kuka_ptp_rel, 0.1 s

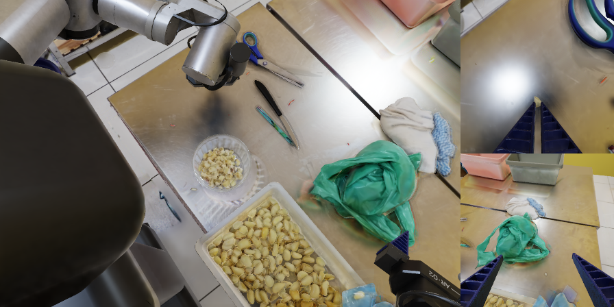R joints -19 -46 -29 -132 -60 92 -83, 439 -315 256, 79 23 -57, 28 -96 1, 103. L joints -60 54 -59 -101 55 94 -28, 404 252 17, 17 30 -94, 86 -52 -1, 9. Camera 166 -143 785, 20 26 -94, 82 -58 1

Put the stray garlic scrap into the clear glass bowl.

L: PTP_REL {A1 -1.32, A2 1.81, A3 -1.24, A4 -3.01, A5 1.89, A6 -1.26, A7 1.02}
L: GRIP(4.4)
